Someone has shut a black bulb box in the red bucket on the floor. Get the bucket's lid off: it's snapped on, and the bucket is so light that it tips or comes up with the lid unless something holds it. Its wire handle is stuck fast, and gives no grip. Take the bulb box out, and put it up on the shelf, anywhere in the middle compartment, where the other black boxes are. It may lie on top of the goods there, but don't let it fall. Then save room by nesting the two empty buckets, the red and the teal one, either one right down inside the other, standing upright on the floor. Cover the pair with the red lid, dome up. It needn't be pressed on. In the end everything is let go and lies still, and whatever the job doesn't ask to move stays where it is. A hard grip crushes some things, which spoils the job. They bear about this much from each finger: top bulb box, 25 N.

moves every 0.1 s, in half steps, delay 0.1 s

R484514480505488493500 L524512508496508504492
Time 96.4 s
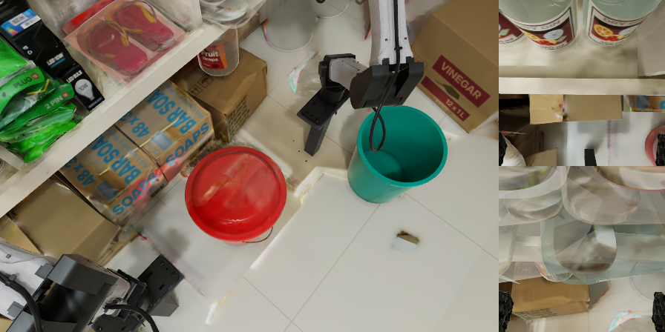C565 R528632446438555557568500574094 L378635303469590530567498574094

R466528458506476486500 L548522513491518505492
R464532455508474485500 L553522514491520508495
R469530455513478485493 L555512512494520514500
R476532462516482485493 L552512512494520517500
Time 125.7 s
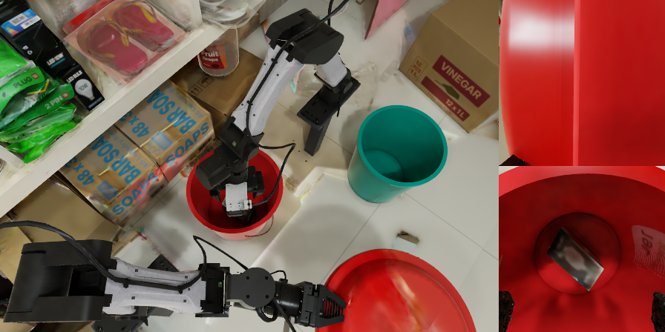C565 R492723332498598479401496491093 L544660258598510480490599503042

R503494497481490491500
R504496496482490492500
R503496494482490492500
R503500497482492492500
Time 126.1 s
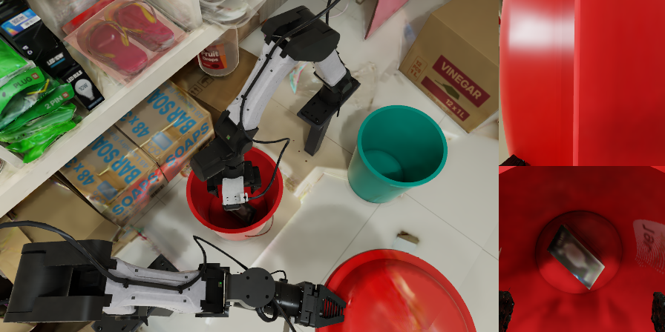C565 R491723335501597476401498490093 L544660258598510480490599503042

R501502499483492491500
R503502494485492492500
R506500489486492494500
R508500485486492494500
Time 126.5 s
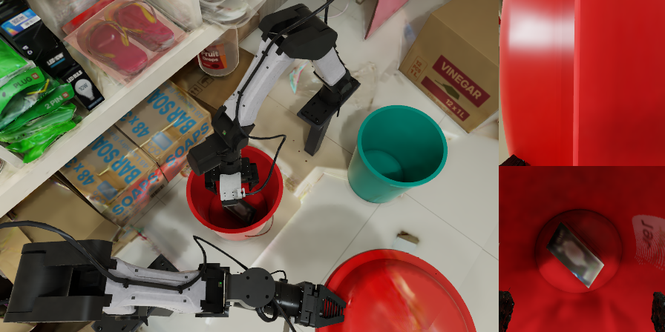C565 R489723337502596474401500490093 L544660258598510480490599503042

R509500483487492495500
R509500483487494495500
R508500485487494495500
R508502488487494495500
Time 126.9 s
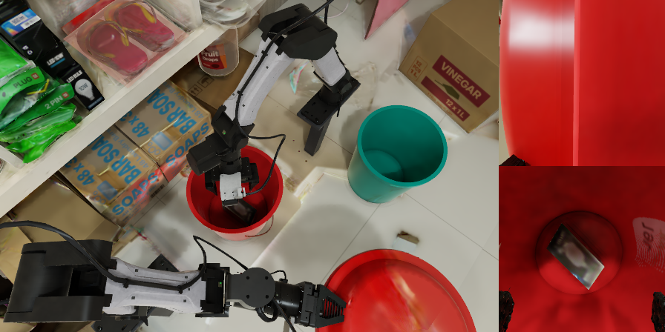C565 R490723337503596473401500489093 L544660258598510480490599503042

R505502490492496497500
R503504494494498497500
R502502496
hold
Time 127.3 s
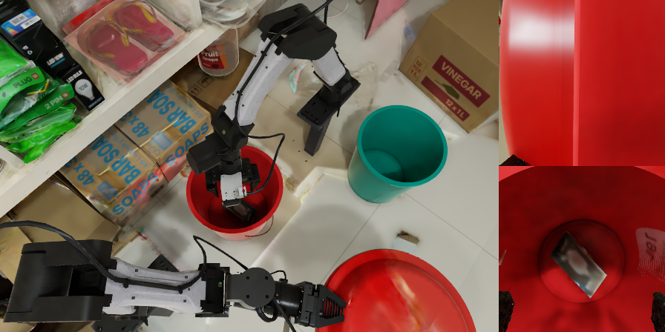C565 R491723335506595469401501486093 L544660258598510480490599503042

hold
hold
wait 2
R500516506501488504500
R500530511503472506500
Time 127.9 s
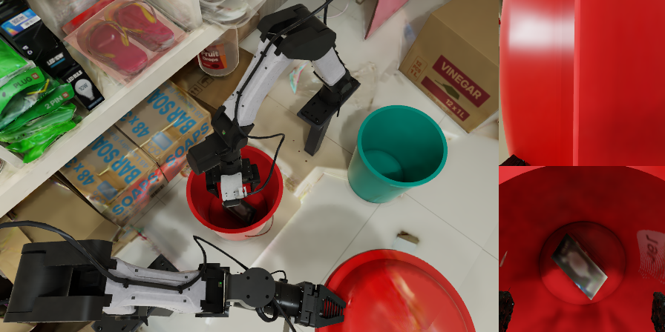C565 R491723335506595468401502485093 L544660258597511480490599503042

R499546514504462507500
R501550516504454510500
R498550513502452511500
R494546508501448516500
